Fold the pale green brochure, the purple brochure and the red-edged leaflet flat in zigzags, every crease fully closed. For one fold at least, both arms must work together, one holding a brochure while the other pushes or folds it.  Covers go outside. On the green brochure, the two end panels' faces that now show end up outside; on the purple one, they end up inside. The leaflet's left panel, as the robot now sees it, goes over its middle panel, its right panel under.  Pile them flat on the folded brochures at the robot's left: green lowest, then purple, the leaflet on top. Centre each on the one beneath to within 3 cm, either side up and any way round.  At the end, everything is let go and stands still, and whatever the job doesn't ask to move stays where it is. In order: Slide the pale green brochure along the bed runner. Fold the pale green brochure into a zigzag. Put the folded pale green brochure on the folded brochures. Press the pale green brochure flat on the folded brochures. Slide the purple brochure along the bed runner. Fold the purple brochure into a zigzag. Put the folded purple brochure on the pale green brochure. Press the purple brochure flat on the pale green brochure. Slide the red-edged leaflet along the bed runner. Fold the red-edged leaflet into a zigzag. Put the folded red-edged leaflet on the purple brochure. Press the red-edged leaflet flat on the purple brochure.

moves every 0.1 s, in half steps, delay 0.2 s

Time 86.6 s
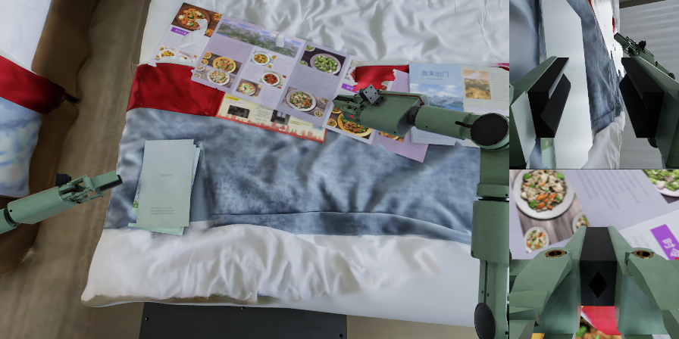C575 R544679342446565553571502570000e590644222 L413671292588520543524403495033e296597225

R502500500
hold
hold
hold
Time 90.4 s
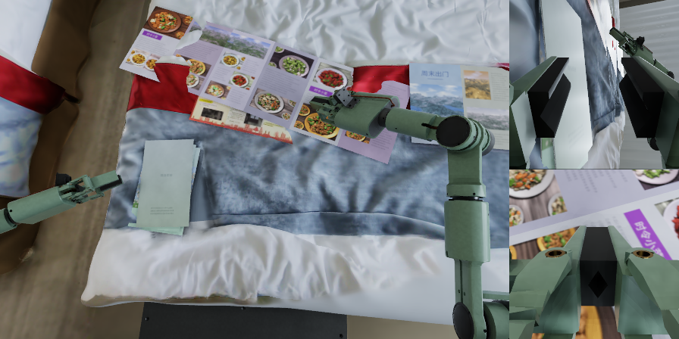C575 R527681342443564552567500574000e582644223 L413671292588520543524403495033e296597225

R470502496500496500500
R470500496
R470500496
R470502496498496500500
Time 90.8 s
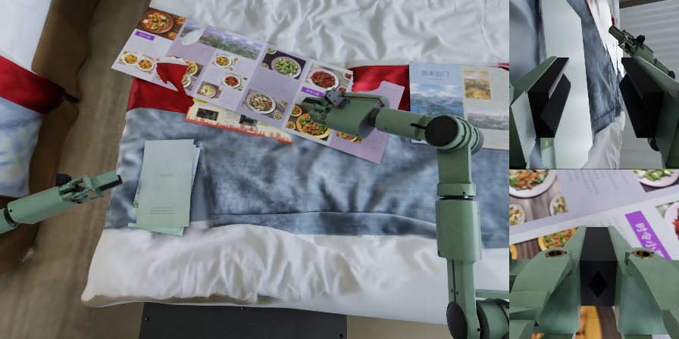C575 R522681342442564551566500575000e579643223 L413671292588520543524403495033e296597225

R470500496
R476500498
R476502496500498500500
R472500496
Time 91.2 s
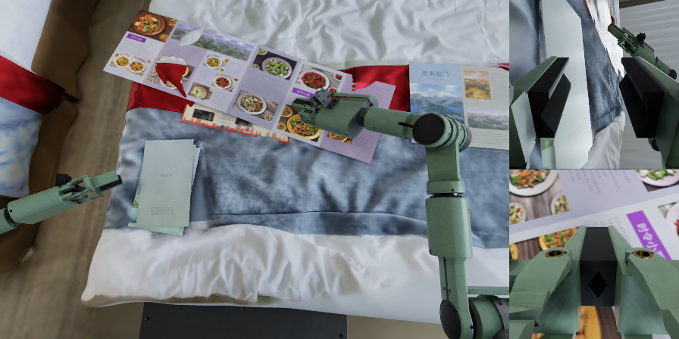C575 R516681341441564550565500576000e576643224 L413671292588520543524403495033e296597225

R470500496500496500500
R472502496
R472502496500496500500
R470500496
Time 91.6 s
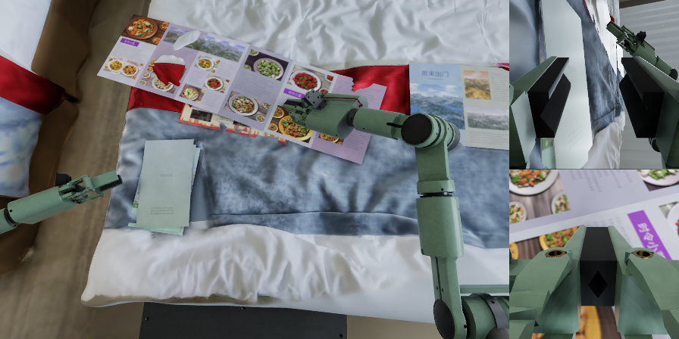C575 R510681341441564549563500577000e573642224 L413671292588520543524403495033e296597225

R470500496
R476502498500498500500
R480502497
R480502495500498500500
